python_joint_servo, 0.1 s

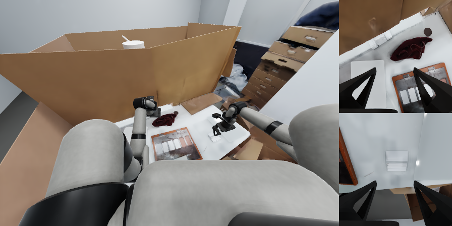R joints -19 52 -27 -101 51 79 0, 433 -299 102, 0 1 -100, 37 -93 -1, 89. L joints 2 4 1 -121 23 89 20, 538 191 179, 48 1 -87, 0 -100 -1, 89. Torso joints 704. Base. Camera 65 60 693, 69 1 -72, 0 -100 -1
right.servo_j([-0.327, 0.903, -0.479, -1.771, 0.882, 1.387, -0.005])
right.gripper.move(0.089)
left.servo_j([0.029, 0.072, 0.025, -2.113, 0.403, 1.558, 0.341])
left.gripper.move(0.089)
torso.move(0.704)
base.move(0.000, 0.000, 0.000)

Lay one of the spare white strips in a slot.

right.servo_j([-0.298, 0.911, -0.480, -1.771, 0.877, 1.351, 0.000])
right.gripper.move(0.090)
